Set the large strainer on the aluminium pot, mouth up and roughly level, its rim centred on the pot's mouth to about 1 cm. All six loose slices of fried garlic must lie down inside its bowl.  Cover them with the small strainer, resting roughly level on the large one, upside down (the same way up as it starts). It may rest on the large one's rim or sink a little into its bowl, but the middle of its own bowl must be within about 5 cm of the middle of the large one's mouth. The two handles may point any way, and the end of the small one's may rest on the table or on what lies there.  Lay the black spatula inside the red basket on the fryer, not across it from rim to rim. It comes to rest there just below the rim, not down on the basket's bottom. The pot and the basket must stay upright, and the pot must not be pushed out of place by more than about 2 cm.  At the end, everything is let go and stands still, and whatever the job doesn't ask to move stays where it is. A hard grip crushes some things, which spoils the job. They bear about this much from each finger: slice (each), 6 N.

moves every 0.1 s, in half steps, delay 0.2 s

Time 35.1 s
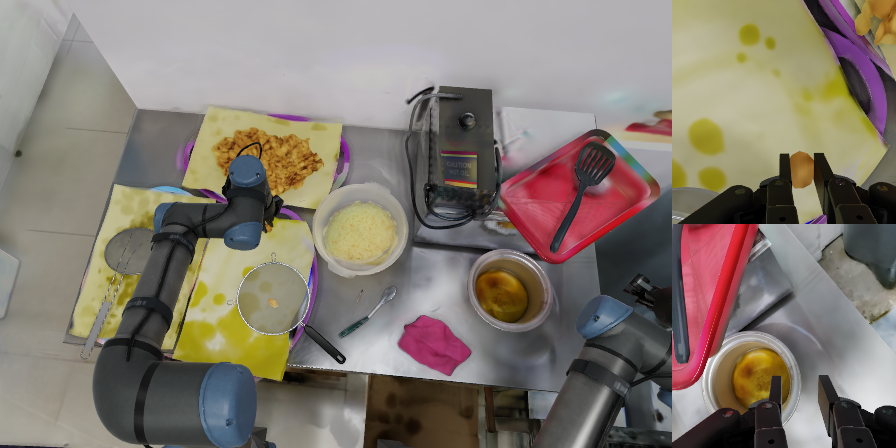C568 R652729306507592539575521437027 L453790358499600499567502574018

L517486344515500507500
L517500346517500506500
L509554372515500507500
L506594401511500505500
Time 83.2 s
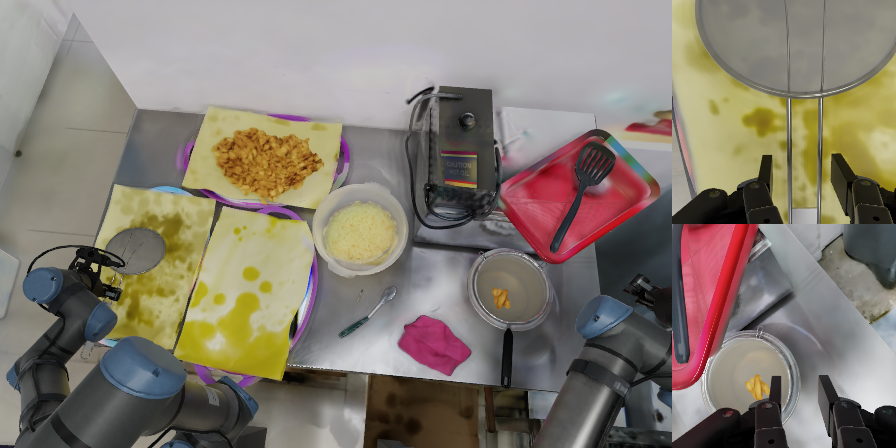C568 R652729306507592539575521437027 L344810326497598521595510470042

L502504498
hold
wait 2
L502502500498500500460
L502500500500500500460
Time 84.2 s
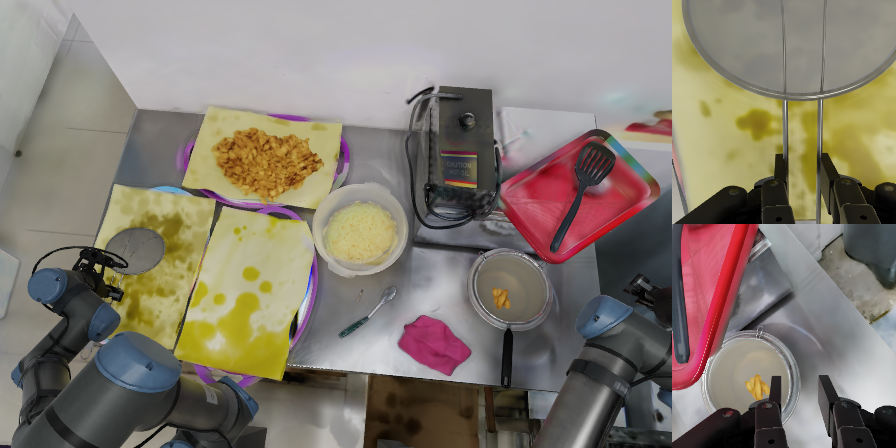C568 R652729306507592539575521437027 L344813327497598520595509470024

L514436499502504500476
L524426498502508498490
L566414493506520495490
L598410492508528495490
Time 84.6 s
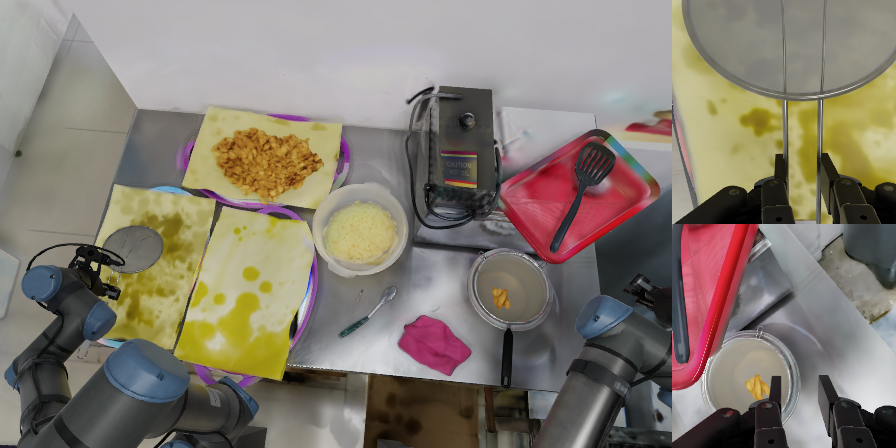C568 R652729306507592539575521437027 L346806326498598520595509469024

L633414487509538493490
L643422486509538493490
L655442484507536491490
L661458486507532493490
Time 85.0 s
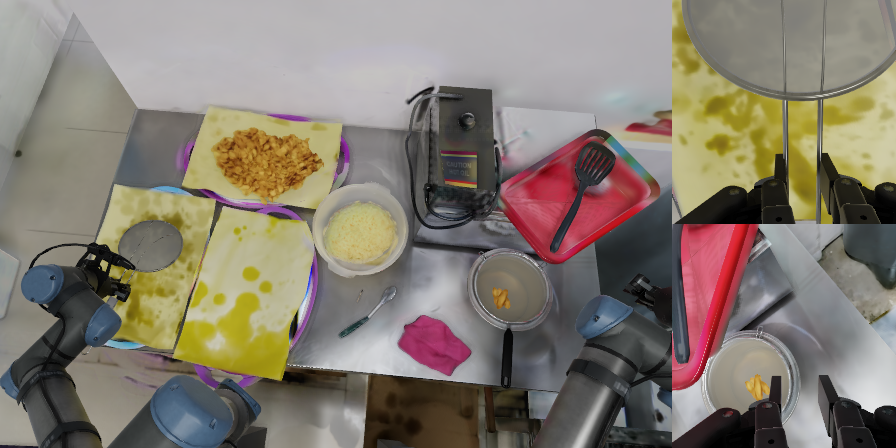C568 R652729306507592539575521437027 L364791324505597524588507453024

L665484485505528493490
L669494485505526493490
L669506485503524494490
L669506485501524494490
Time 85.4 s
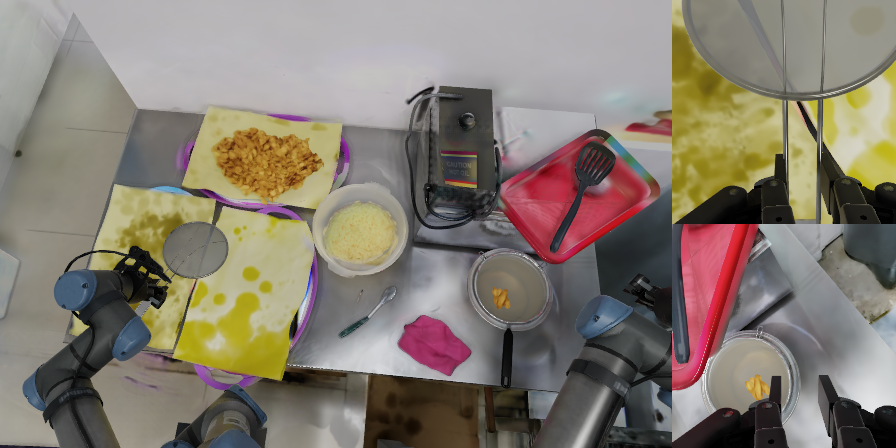C568 R652729306507592539575521437027 L393784322515595526577506436024

L667508485503522494490
L665506485503522492490
L667506485503522492490
L667506485501522494490
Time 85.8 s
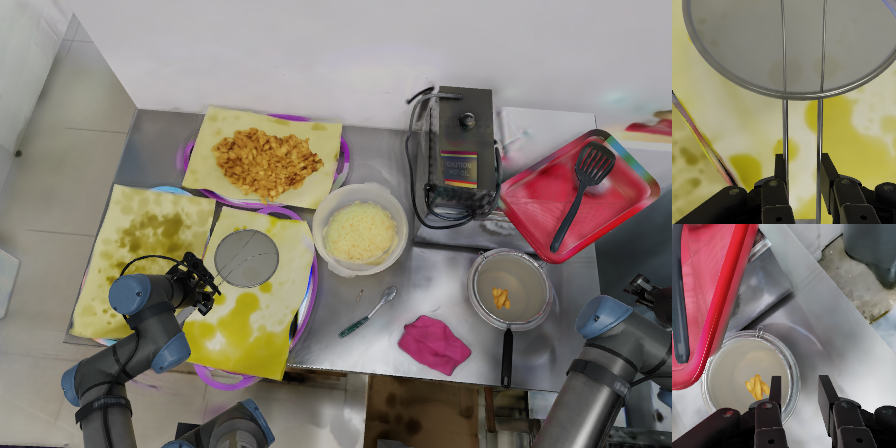C568 R652729306507592539575521437027 L423785319522594525567504426024

L668508487503522494490
L668508487503522494490
L668508489501520494490
L670506491502518496490
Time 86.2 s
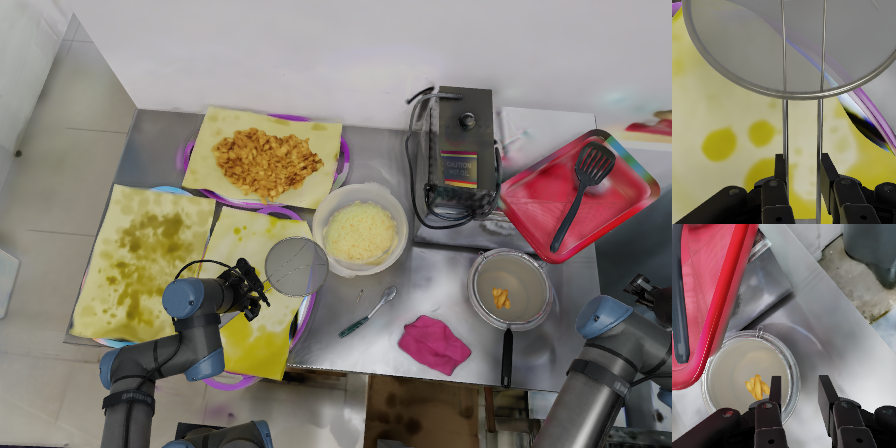C568 R652729306507592539575521437027 L453786317529593523556503417024

L668506495502516496490
L668506495502518496490
L667504497501516494490
L667504497502516496490
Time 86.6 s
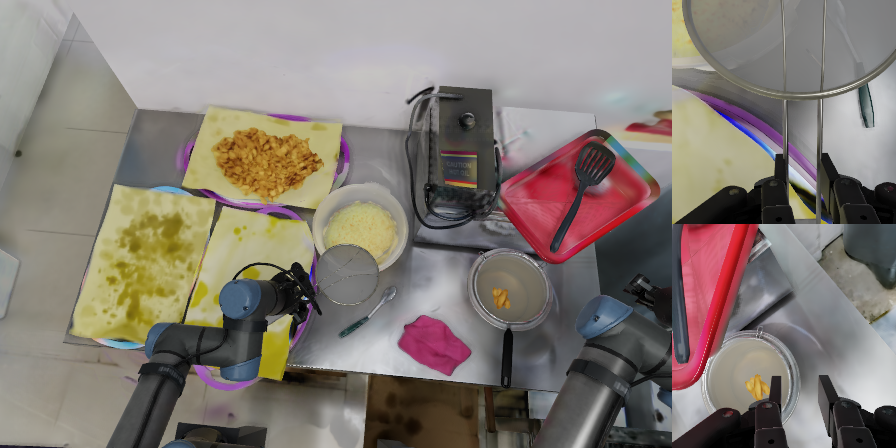C568 R652729306507592539575521437027 L484788315535592520546502411024

L667504499502514496490
L667504499500514496490
L667504501500512496490
L667504501500512496490
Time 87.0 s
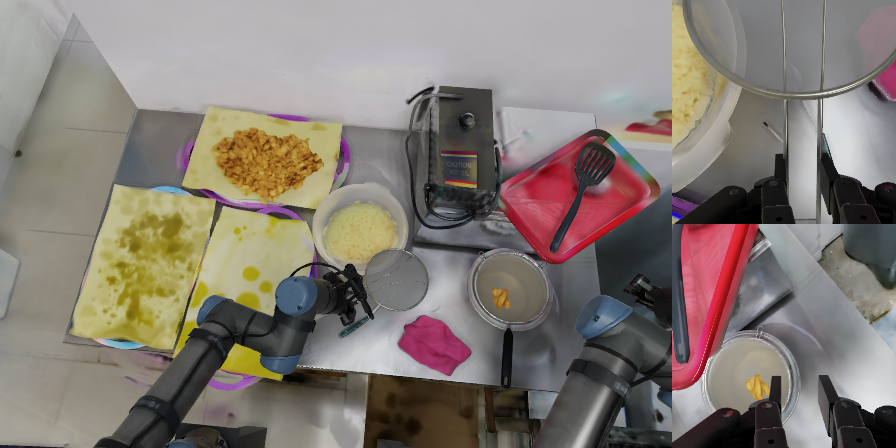C568 R652729306507592539575521437027 L514788315539590517537501407024

L669506501500514496490
L669506499500514496490
L663510502500512496490
L657516500500510496490
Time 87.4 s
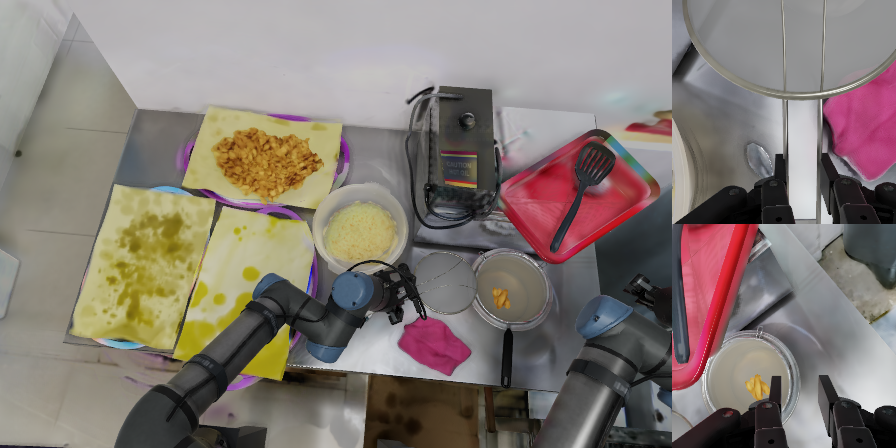C568 R652729306507592539575521437027 L544789315543589513530500404024

L635524505500506498490
L621528504
L587528505
L567526503
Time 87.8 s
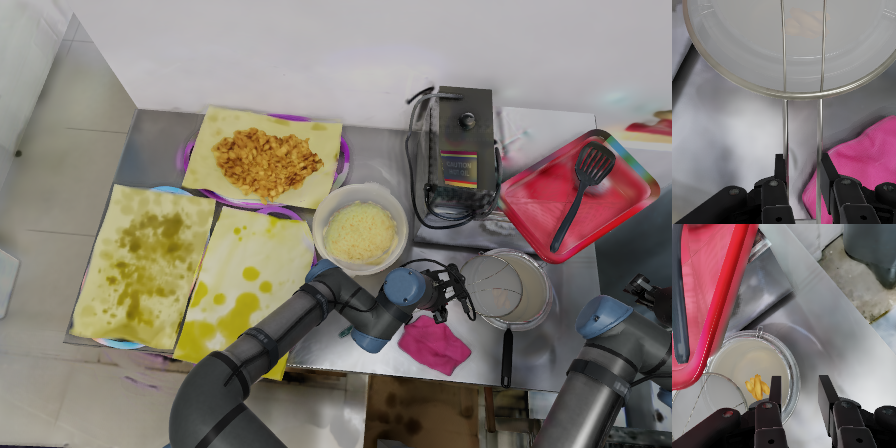C568 R652729306507592539575521437027 L571792315545589511524500403024

L532516503
L516506500
hold
hold
